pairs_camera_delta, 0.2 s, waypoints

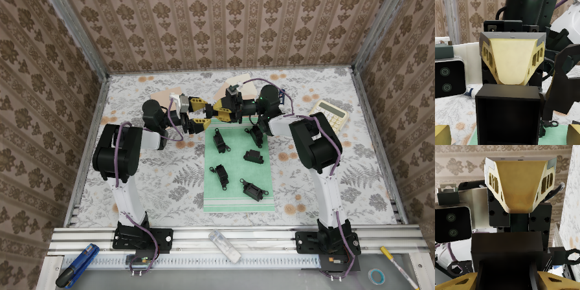R -3 -119 933, -99 10 -6, 0 50 86, 31. L -40 -112 937, 98 -18 0, 16 85 -50, 67. Camera 943, -5 -48 -88

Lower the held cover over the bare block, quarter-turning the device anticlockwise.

R: position x=+0 y=+0 z=+1 rotation rx=+0.1 ry=-0.1 rz=+0.1 grip=-31 | L: position x=+0 y=-1 z=+0 rotation rx=-0.4 ry=+0.0 rz=+0.0 grip=+11
